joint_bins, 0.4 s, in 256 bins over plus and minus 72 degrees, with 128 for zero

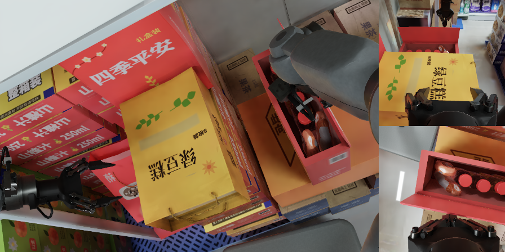R joints 85 64 -139 104 47 -9 -52, 454 -303 -36, 5 -16 -99, 94 34 0, 0. L joints 106 8 -84 -106 -57 23 72, 377 210 110, 6 -77 -64, -99 -11 4, 83. Camera 76 -224 890, 42 26 -87, -20 -91 -36

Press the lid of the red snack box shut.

118 137 139 131 137 115 136 0 128 128 128 128 128 128 128 238
